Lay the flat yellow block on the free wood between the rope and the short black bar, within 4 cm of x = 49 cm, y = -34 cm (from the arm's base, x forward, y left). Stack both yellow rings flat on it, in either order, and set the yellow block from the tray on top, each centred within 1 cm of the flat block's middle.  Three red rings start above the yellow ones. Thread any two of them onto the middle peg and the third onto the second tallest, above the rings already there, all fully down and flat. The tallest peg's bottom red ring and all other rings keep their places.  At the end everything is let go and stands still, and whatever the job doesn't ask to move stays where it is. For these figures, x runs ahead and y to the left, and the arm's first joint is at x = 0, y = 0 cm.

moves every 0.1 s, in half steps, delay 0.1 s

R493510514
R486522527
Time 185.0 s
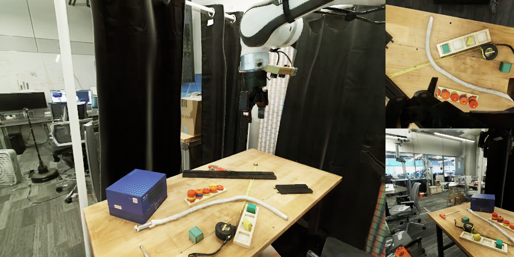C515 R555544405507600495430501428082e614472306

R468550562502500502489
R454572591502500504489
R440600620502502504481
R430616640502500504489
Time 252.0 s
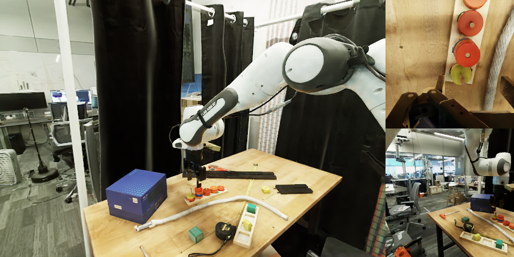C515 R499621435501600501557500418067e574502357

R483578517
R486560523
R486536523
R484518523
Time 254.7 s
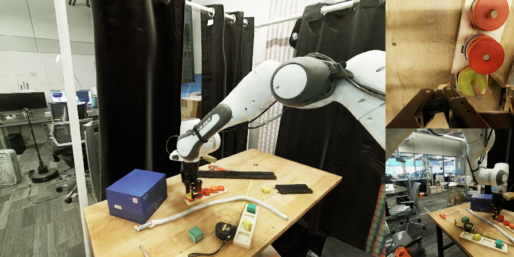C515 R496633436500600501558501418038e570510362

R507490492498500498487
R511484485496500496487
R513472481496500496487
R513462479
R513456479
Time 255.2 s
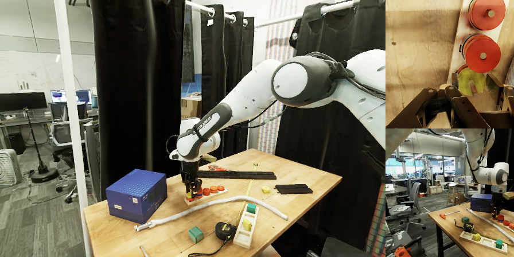C515 R496632436500600500558500418035e571509361

R513454479
R513454479
R513456481
R513456481
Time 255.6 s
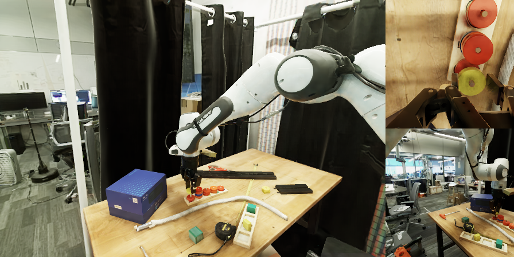C515 R496626436500600501558500419035e572506359

R513456483
R529452486496504498490
R543448489496508500490
R586448496496516500490
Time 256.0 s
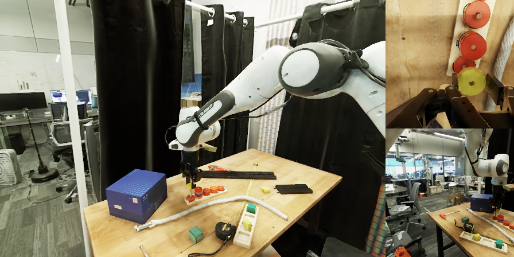C515 R497620436501600501558500419035e574503358

R624452500494522500490
R664462507494528500490
R686472510496532500490
R694484511498534502490
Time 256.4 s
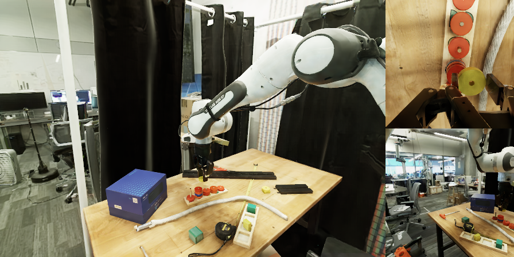C515 R513614440502600500550499413035e581497356

R690492511500534504490
R683500514502534504490
R677506518502534506490
R673514518502534506490
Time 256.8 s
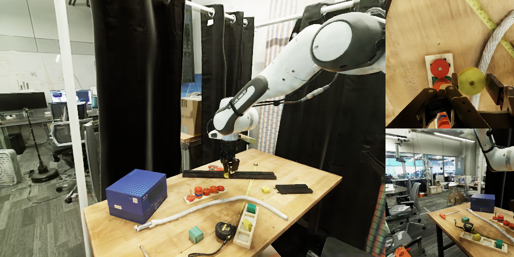C515 R543614446502600500534499406035e591491354

R673522518502534506490
R665534517502532504490
R657544517502532504490
R625554512502526504490
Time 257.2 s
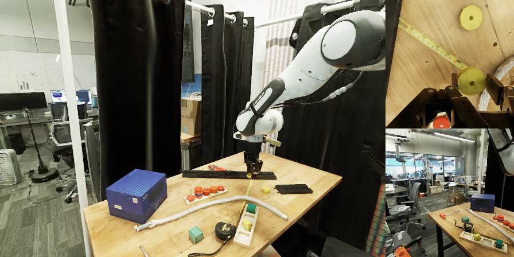C515 R571618451502600500517500402035e598489354

R597566513502522504490
R554570508500514504490
R522572505500508504490
R502558502
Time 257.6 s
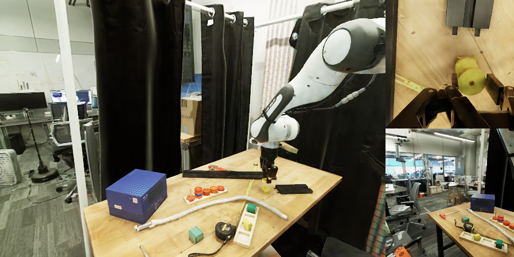C515 R588626452502600500507500400035e602491357

R494544500
R494524502
R494510502
R494504504
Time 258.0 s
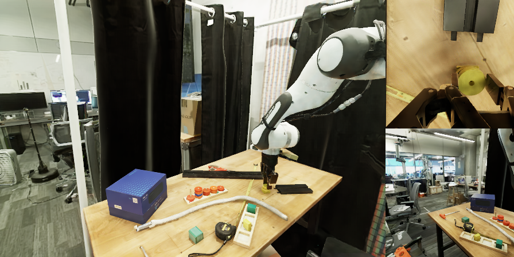C515 R588633452501600499507499400035e602494361

R494502504
R494502502
R494502502
R496502502
R498502500
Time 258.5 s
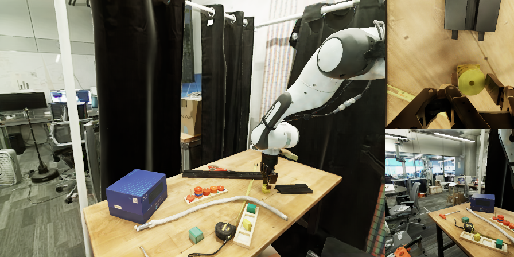C515 R588633452500600500506500400035e602494361

hold
hold
hold
hold
